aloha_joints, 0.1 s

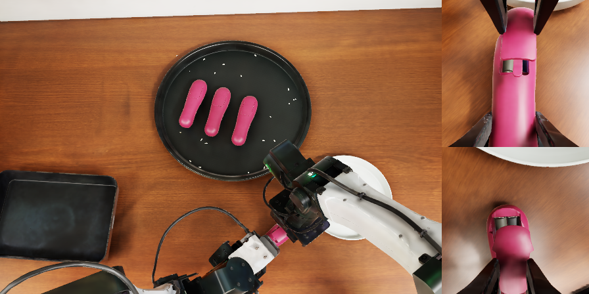R joints 35 94 55 -51 -10 89, 201 -68 61, -10 14 -98, -79 -61 -1, 21. L joints -65 89 10 38 -15 -8, 157 -10 29, 52 -57 -64, -76 -65 -3, 31. Camera 29 37 925, 37 3 -93, 0 -100 -3
[-1.140, 1.555, 0.182, 0.659, -0.261, -0.147, 0.32, 0.619, 1.648, 0.957, -0.892, -0.171, 1.547, 0.22]

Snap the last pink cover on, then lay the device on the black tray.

[-1.143, 1.556, 0.186, 0.660, -0.233, -0.157, 0.19, 0.622, 1.683, 0.961, -0.868, -0.160, 1.487, 0.09]
